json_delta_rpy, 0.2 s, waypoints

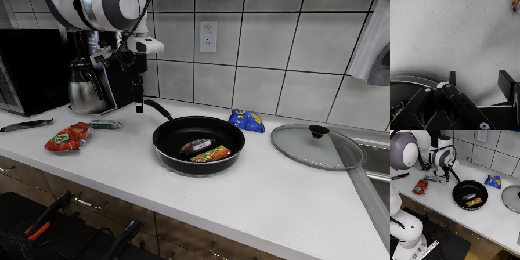R 502 49 119, 1 3 -100, 80 60 2, 57. Camera 15 -318 347, 83 30 -47, 34 -94 2

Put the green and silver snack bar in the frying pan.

{"arm": {"position": {"x": -1.6, "y": 72.5, "z": -0.8}, "rotation": {"roll": -0.8, "pitch": -2.8, "yaw": -8.4}, "grip": 0.67}}
